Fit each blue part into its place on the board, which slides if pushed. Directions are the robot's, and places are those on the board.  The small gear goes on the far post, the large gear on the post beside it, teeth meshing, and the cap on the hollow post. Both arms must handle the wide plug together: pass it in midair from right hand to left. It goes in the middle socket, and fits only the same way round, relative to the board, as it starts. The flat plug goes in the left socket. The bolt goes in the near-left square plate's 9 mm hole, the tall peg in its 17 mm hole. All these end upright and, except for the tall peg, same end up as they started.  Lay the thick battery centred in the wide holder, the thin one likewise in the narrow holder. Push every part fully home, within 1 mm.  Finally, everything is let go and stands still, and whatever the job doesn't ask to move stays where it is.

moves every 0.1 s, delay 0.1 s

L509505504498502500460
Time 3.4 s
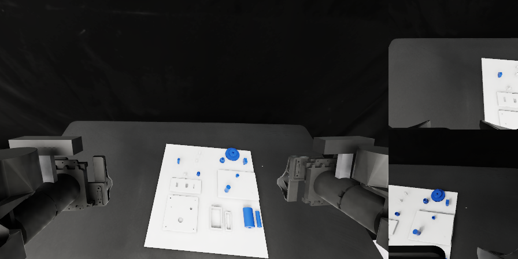C550 R566600293495566575600500506073 L441599290497564577600501503073

L518511507497504501460
L528518512495506501471
L533526516492507502493
L531529516491506501507
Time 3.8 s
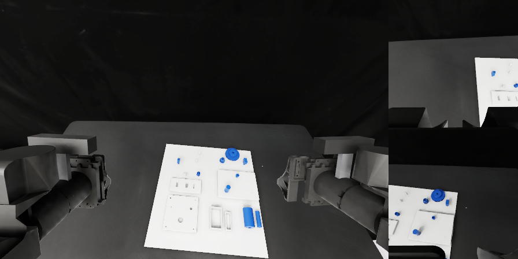C550 R566600293495566575600500506073 L448601292501565576600502497027

L531528516492505501500
L532526516492505501500
L534525517492505502500
L535527517492505502500
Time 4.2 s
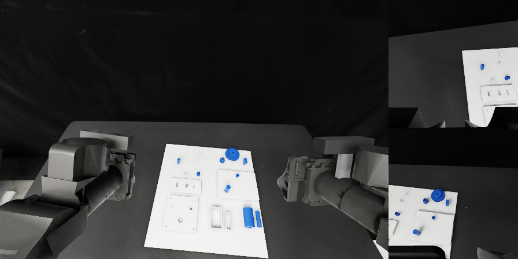C550 R566600293495566575600500506073 L461609297508571570599504485029

L535528516492505502500
L534529516492505502500
L534528516492505501500
L535529516492506501500
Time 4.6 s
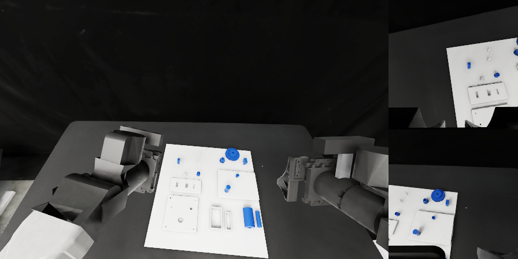C550 R566600293495566575600500506073 L472616303512576563597505477029

L535529515491506502500
L537530514491507502500
L537532512490507502500
L537533511490507502500
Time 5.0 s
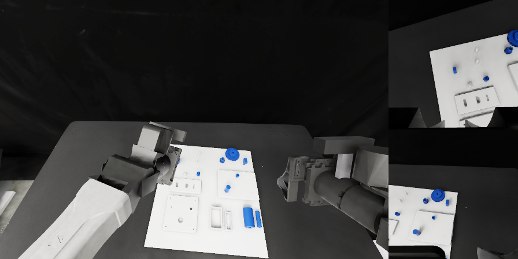C550 R566600293495566575600500506073 L482622308515580559595505470029

L537534511490507502500
L537534510490508502500
L537534509490508502500
L526527504492506501500
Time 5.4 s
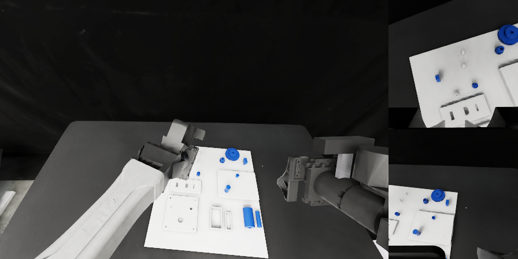C550 R566600293495566575600500506073 L493629313517584552593505462029

L523526503492506501500
L521525503492506501500
L523526505493506501500
L521528501492506502500
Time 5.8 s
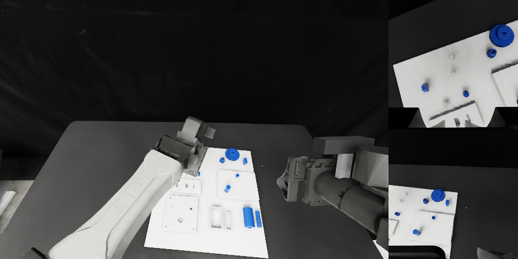C550 R566600293495566575600500506073 L500632317519586547591503458029

L517527498492506502500
L513525499494504502500
L509524498495503502500
L508524497495503502500
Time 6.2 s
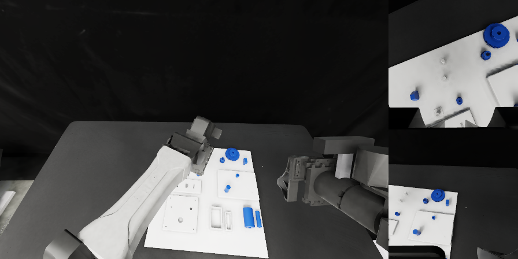C550 R566600293495566575600500506073 L505636319520587544589502455029

L508525497495503502500
L508526497495503502500
L507526497495503502500
L507523497495503501500
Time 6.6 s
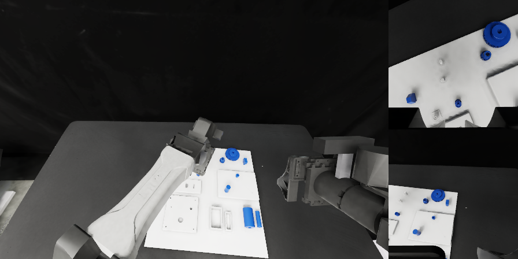C550 R566600293495566575600500506073 L506638319520588543589502454029

L506520497496502501500
L506517497496502501500
L505517496496502501500
L505517496496502501500
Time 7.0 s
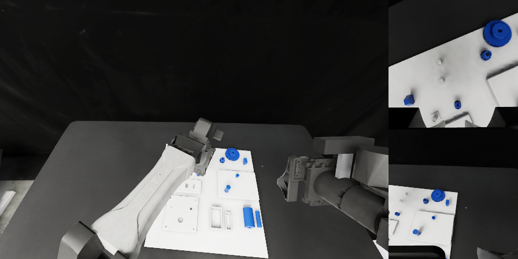C550 R566600293495566575600500506073 L506639319520588543589502454029

L504518495496502501500
L504516495496502501500
L502511496498502501500
L501505498
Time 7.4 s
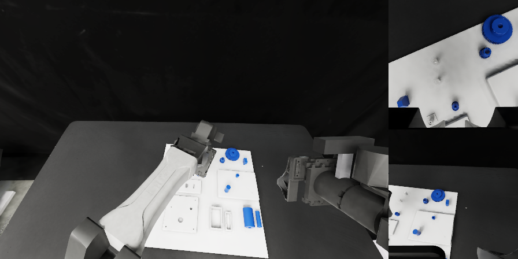C550 R566600293495566575600500506073 L507643319520589540588501453029

L499502499
L498502499
L499502499
L498502498
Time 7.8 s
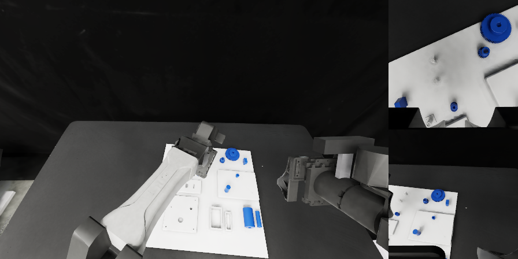C550 R566600293495566575600500506073 L508643319521589540588501452029

L498502498
L498502498
hold
hold
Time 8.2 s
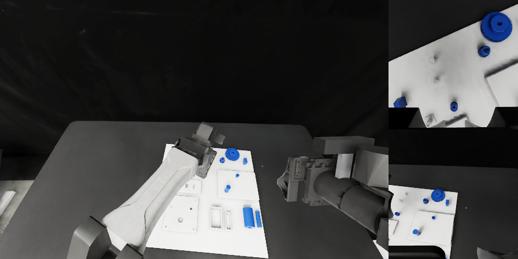C550 R566600293495566575600500506073 L507644318520590539588501452029

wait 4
L501505503
L502510504
L503514505
L502517503
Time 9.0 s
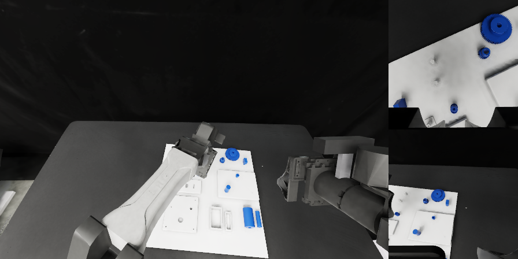C550 R566600293495566575600500506073 L508644319521589541588501452029

L501520502
L501520502
L501519502
L501519502
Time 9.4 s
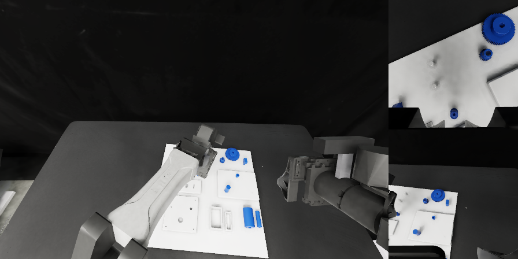C550 R566600293495566575600500506073 L508647320521589541588501452029

L501518502
L501517501
L500515500
L500512499
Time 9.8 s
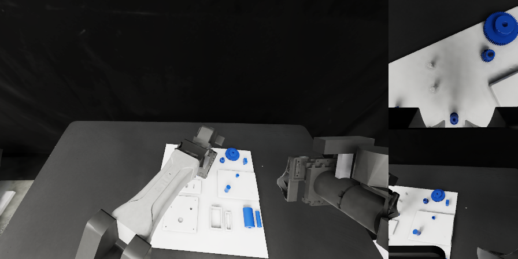C550 R566600293495566575600500506073 L509649321521589541588501452029

L500511499
L500510499
L500510499
L500509499
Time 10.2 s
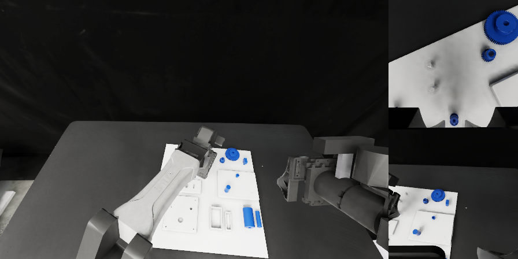C550 R566600293495566575600500506073 L509650321521589540588501452029

L500507499
L500503500
hold
hold
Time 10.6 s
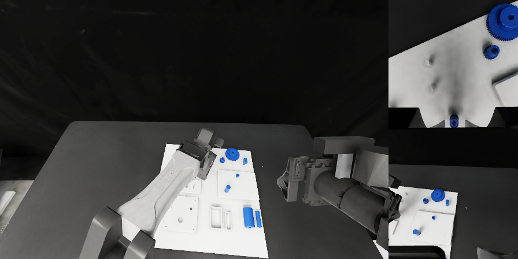C550 R566600293495566575600500506073 L509652321520590539588501452029

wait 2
L500499500500499499477
L500498500500499499477
L500499500500499499490
hold
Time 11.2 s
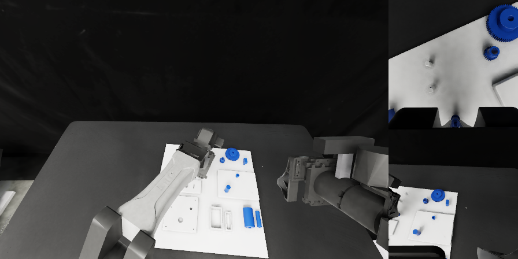C550 R566600293495566575600500506073 L509652321520590540588502452010

hold
hold
hold
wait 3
L498487499
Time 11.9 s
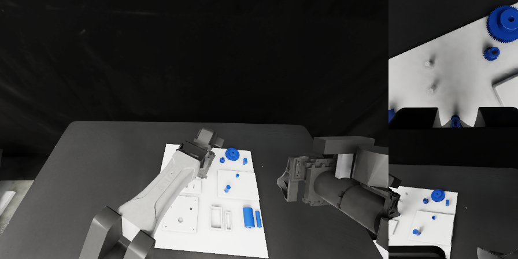C550 R566600293495566575600500506073 L509652321520589540588501452010

L497474499
L487462499502498499490
L480450504506496497490
L475454507510495496490
L470462507510494496490
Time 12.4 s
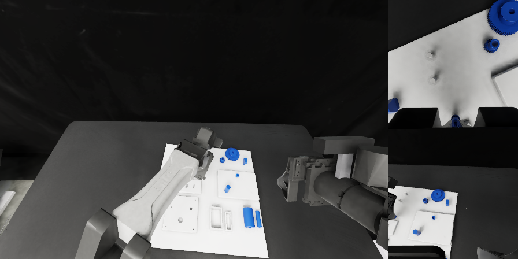C550 R566600293495566575600500506073 L506649318519591537589501453010

L471475506509495497490
L476485503506496498490
L484487502505498499490
L490486504505499499490
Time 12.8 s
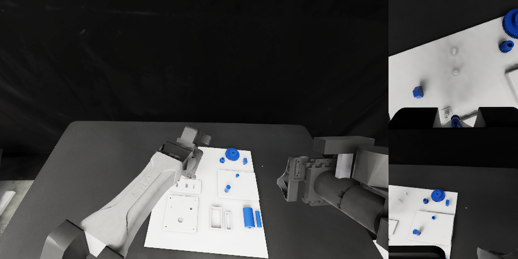C550 R566600293495566575600500506073 L497647318519588543591501459010

L494484506506499498490
L494484507506499498490
L493485506506499499490
L493486507506499499490
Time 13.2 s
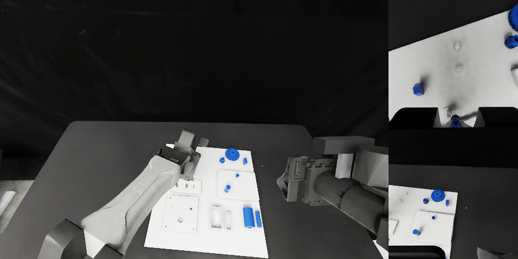C550 R566600293495566575600500506073 L496649318519588544591501459010

L493486507506499499490
L494483508506499499490
L494479507505499499490
L495477508505499499490
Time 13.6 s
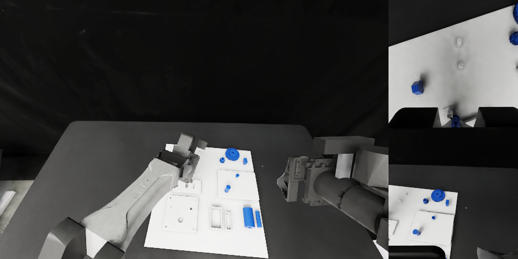C550 R566600293495566575600500506073 L496652317519588544592501460010

L495477508506499499490
L496477508506499499490
L496477508505499499490
L496480508505500499490
L497486507504500499490
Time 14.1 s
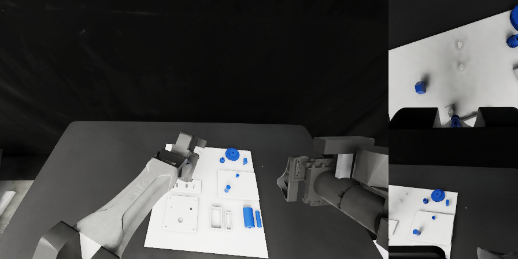C550 R566600293495566575600500506073 L496648317520587546592500460010

L497491507
L498495506
L501497503
L503498502
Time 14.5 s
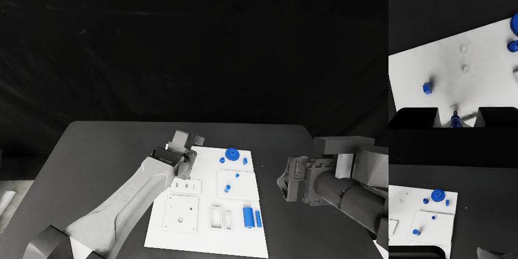C550 R566600293495566575600500506073 L494646319520586547592500461010

L503498503
L503498502
L502499502
hold
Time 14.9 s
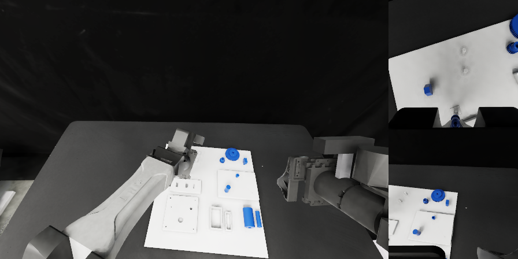C550 R566600293495566575600500506073 L494646319520585548592501461010

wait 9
L502502499
L503502498
L503504498
L503506498
L503507497
L502509496
L502511495
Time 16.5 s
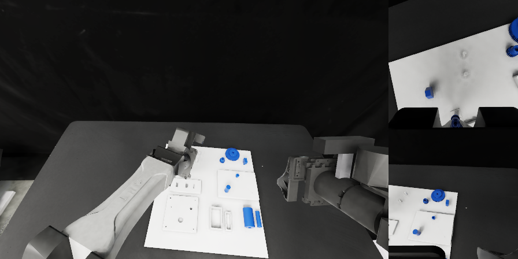C550 R566600293495566575600500506073 L495645321521584550592501461010

L502513494497501501490
L501514494497501501490
L501516494497501502490
L502517494495501502490
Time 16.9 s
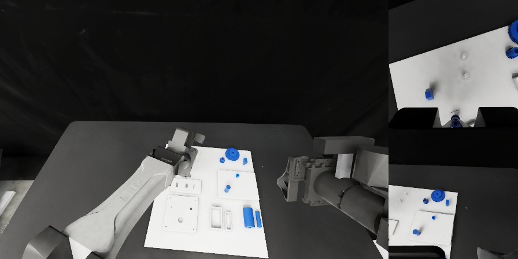C550 R566600293495566575600500506073 L495645321521583551592501461010

L502519494492501503490
L502518494493501503490
L502518495494501502490
L502517494495501502490
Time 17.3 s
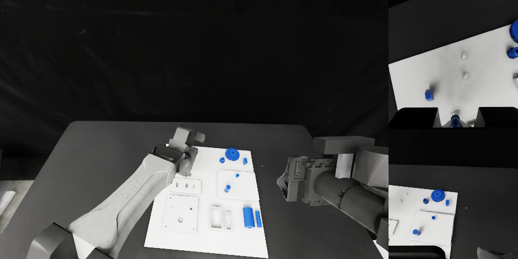C550 R566600293495566575600500506073 L495645321520585549592501461010

L502517494495501502490
L502517494495501502490
L501515493496501502490
L501509496
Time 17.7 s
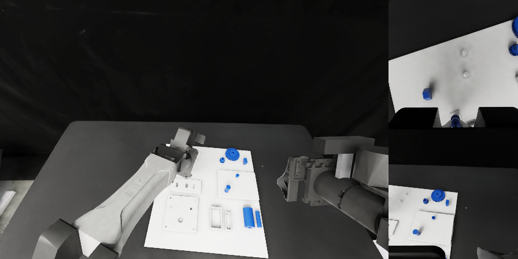C550 R566600293495566575600500506073 L495647321519586547592501460010

L501507496
L501507496
L501507496
L501507497
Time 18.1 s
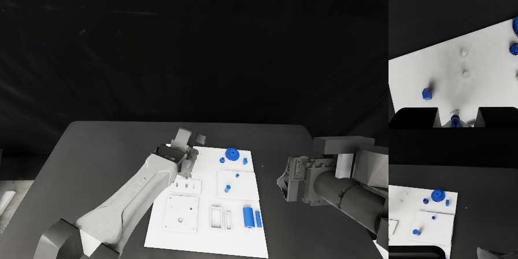C550 R566600293495566575600500506073 L495647321519586547592502460010

L500507497
L500507497
L500507497
L500507497
L500507497
L500506497
L500506497
L500506497
L500506497
L500503498
L500499498
L500496499
L500492500500500500490
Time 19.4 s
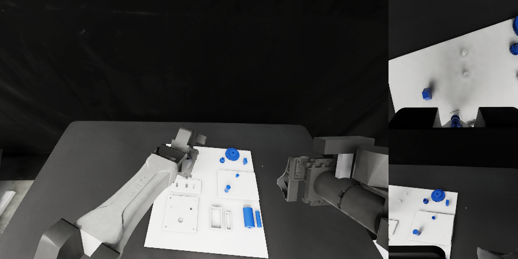C550 R566600293495566575600500506073 L495647321518586547592502460010

L500489499
L500487499
L500487498502500498490
L499486499504500497490
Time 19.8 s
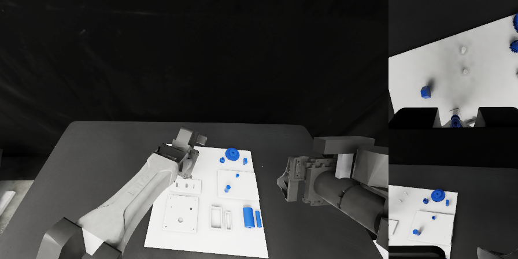C550 R566600293495566575600500506073 L495648320518587545592502460010

L499488498504500497490
L499487497503500497490
L499485497503500498490
L499485497502500498490
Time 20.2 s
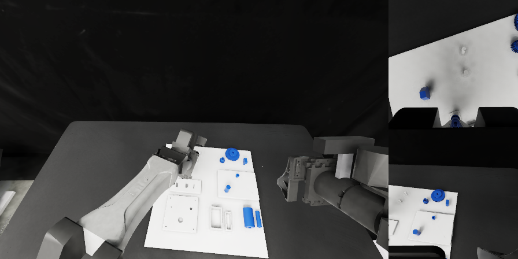C550 R566600293495566575600500506073 L495649320518587547592502460010

L499485497
L499485497502500498490
L499485497502500498490
L499485497502500498490
L499485497
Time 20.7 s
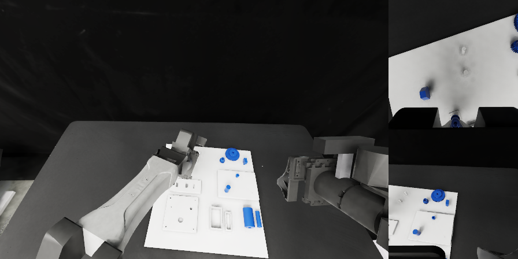C550 R566600293495566575600500506073 L495649320518586547592502460010

L499485497
L499486497
L500487499
L500492500
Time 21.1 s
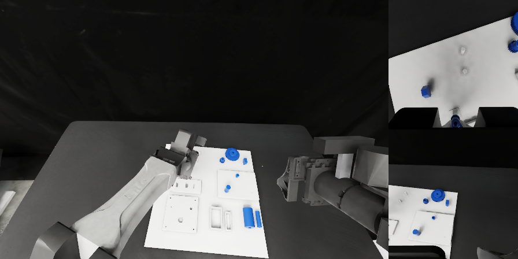C550 R566600293495566575600500506073 L495647318519587546591501459010

L501494507503499499490
L500494508503499499490
L500495508503498499490
L500495507503499500490
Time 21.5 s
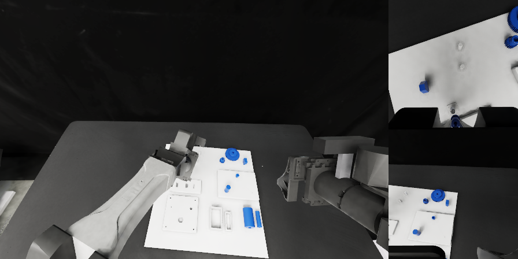C550 R566600293495566575600500506073 L495647318520587546591501459010

L499495506
L499496505
L499496505
L500496505
L500496504
L500497504
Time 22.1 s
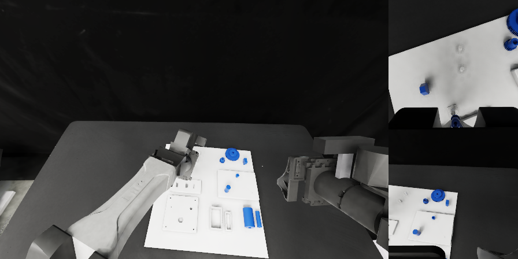C550 R566600293495566575600500506073 L495646318520586547591501459010

L499499502
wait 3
L498501501500499500490
L497502501501498499490
L498503501
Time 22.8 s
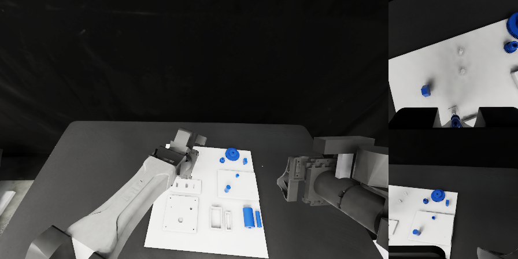C550 R566600293495566575600500506073 L496645320521585549591501459010

L497506497
L496509494
L496511493497499501490
L495513492497499501490
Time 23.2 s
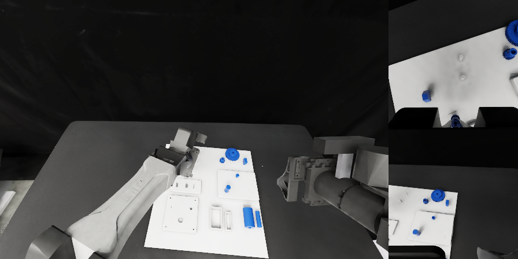C550 R566600293495566575600500506073 L496645321521583551592501460010

L495514492497499501490
L495516492496500502490
L495517491495500502490
L495518491494500503490
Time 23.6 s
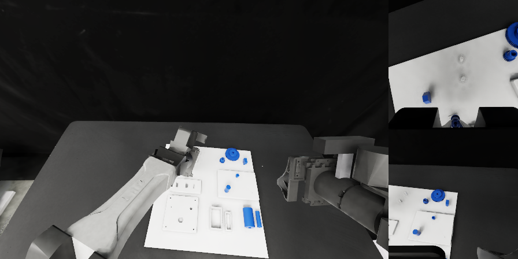C550 R566600293495566575600500506073 L496645322521583552592501460010

L495519492492500503490
L496518493492500503490
L498517497494500502490
L498519497495500502490
L497524494494500502490
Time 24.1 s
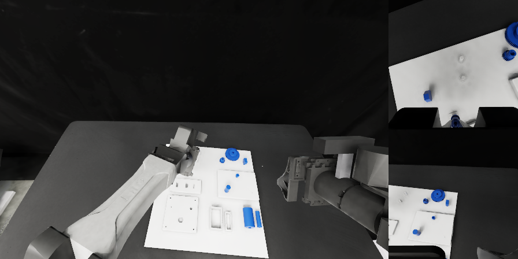C550 R566600293495566575600500506073 L496643321521584551592501460010

L496525493493500503490
L496524493493500503490
L497521494494500502490
L498512498
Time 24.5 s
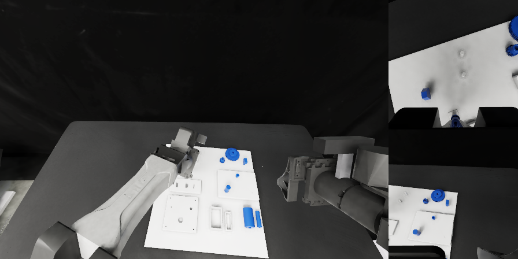C550 R566600293495566575600500506073 L496647320519586547592501460010

L499506499
L498506499
L500504499
hold
